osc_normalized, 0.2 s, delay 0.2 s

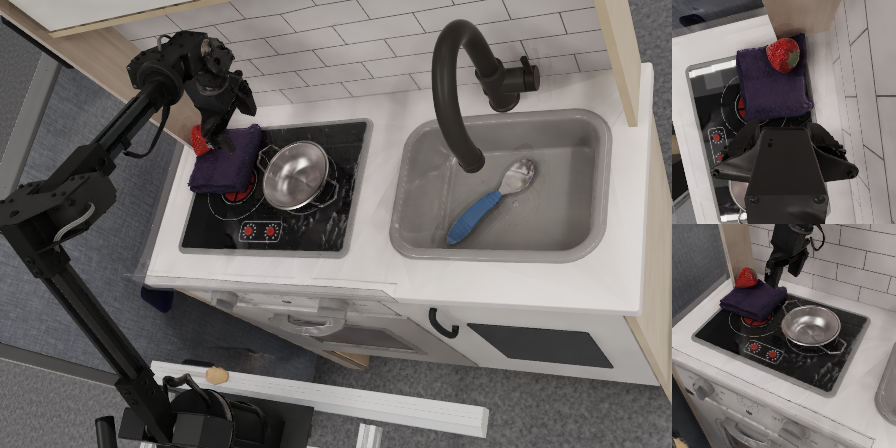R 387 90 142, -6 29 -95, 98 -15 -11, 55. Camera 11 -500 764, 31 52 -80, 21 -86 -47

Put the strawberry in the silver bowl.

[0.006, 0.073, 0.003, 0.006, -0.023, 0.071, -0.98]
